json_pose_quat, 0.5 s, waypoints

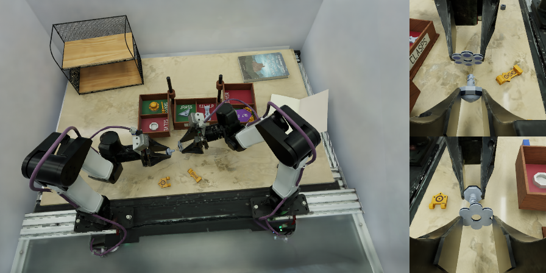R 226 19 99, -13 98 -16, 99 13 -3, 42. L 212 82 84, 14 -99 -10, -99 -14 2, 27. Camera -166 -35 902, 47 -3 -88, -8 -100 -1
{"right": {"position": [0.226, 0.019, 0.099], "rotation": [0.493, -0.510, -0.567, -0.420], "gripper": 0.042}, "left": {"position": [0.212, 0.082, 0.084], "rotation": [0.447, 0.564, -0.481, 0.502], "gripper": 0.027}}

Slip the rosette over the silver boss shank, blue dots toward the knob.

{"right": {"position": [0.223, 0.036, 0.096], "rotation": [0.496, -0.506, -0.571, -0.416], "gripper": 0.000}, "left": {"gripper": 0.000}}
